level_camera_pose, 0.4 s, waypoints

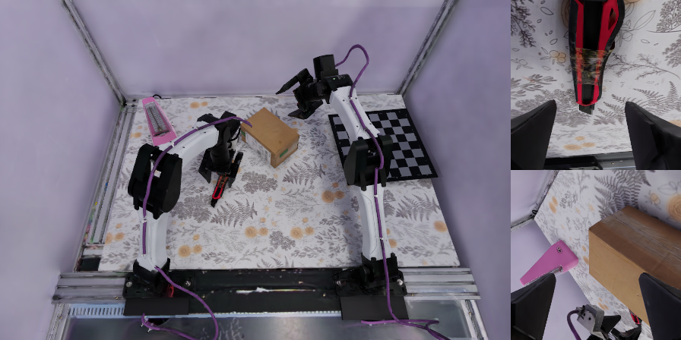R 97 798 743, -50 71 50, 51 70 -50, 84. L -130 902 494, 0 100 2, 97 1 -24, 66. Camera 958, -1 86 51, 100 1 0
R524699436450571550551570450084 L468726374500600502597501476066

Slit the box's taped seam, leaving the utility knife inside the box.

R524700436450571549551570450084 L468724374500600500597500476067
